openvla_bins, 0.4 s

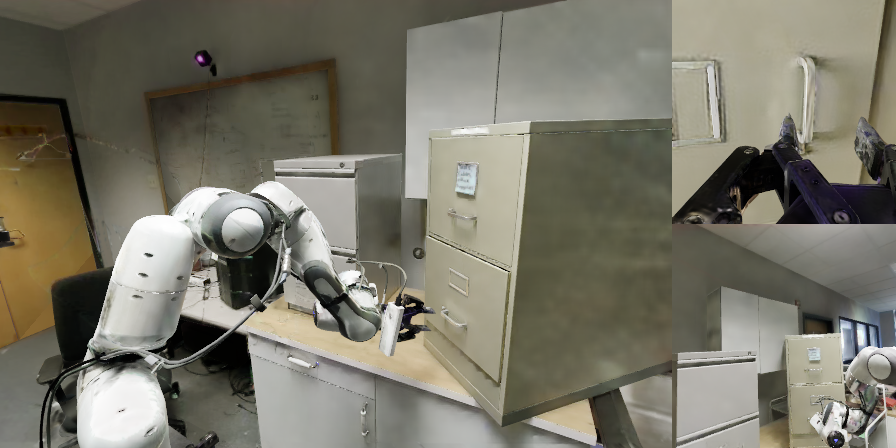R 270 279 954, 95 13 29, -19 97 18, 51. Camera 744, -4 -97 -24

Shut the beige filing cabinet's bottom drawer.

136 128 131 127 125 121 149
